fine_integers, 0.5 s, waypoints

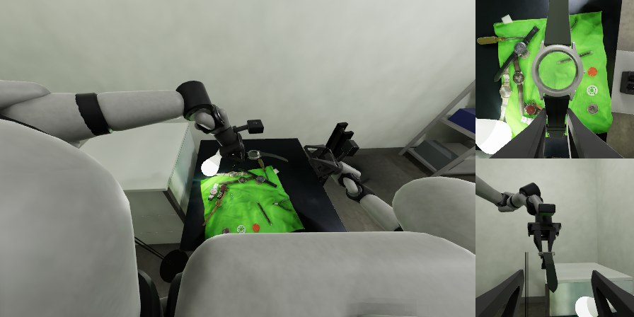R 443 -193 318, 7 87 49, 100 -7 -2, 65. L 426 49 322, 6 -43 -90, -99 -12 -1, 19. Base. Camera 63 62 683, 70 0 -71, -1 -100 0
44313,-19308,31783,-8733,-7930,-14593,6474,42592,4913,32214,21032,-18647,4817,1925,0,0,0

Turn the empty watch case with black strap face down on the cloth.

44402,-21189,30830,-10264,-8583,-14885,6588,42712,4619,26366,21564,-17927,4929,1305,0,0,1
